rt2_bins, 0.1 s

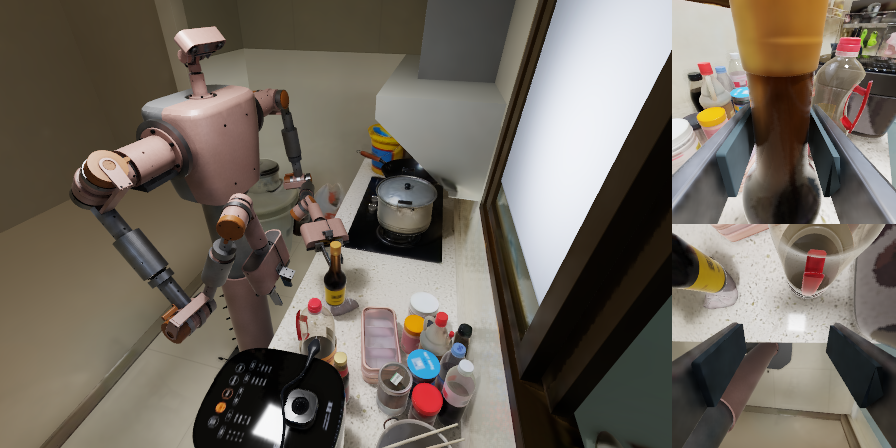R 372 -278 262, 18 13 -98, 5 -99 -13, 56. L 451 -85 241, 61 -77 -18, -79 -62 0, 32. Camera 718 -812 907, -28 78 -56, 94 34 0

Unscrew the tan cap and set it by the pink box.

0 138 152 140 131 134 130 77 128 128 128 128 128 128 255
